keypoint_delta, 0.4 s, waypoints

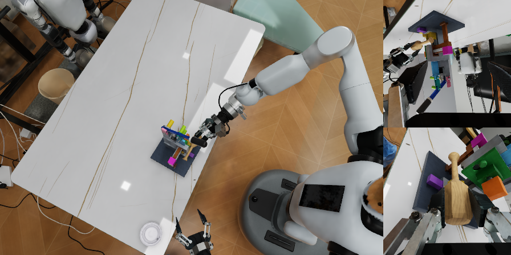R 20 1026 271, -72 36 -59, -63 -70 34, 34. L -15 941 -26, -36 40 84, -93 -15 -33, 84. Camera 1100, 0 95 31, 100 0 0

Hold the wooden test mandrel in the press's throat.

R492501507478477513520524490 L500500500505501501496499498
